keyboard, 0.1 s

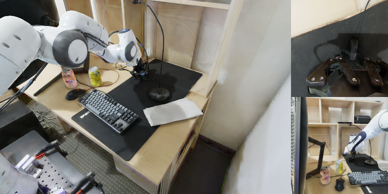R -17 599 918, 27 95 17, 80 -32 50, 43. Camera 623, 0 65 76, 100 0 0

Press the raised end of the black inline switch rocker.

> d1 f2 x1
